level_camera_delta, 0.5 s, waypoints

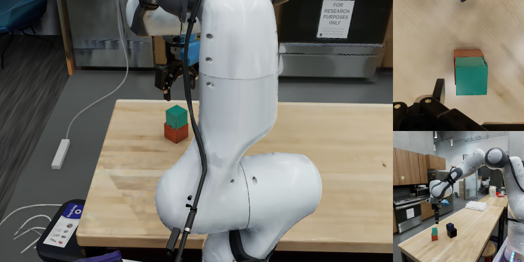R -43 680 1118, -1 100 -1, -73 -2 -69, 88. Camera 844, 0 58 81, 100 0 0

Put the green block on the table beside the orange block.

R488572527501496499500
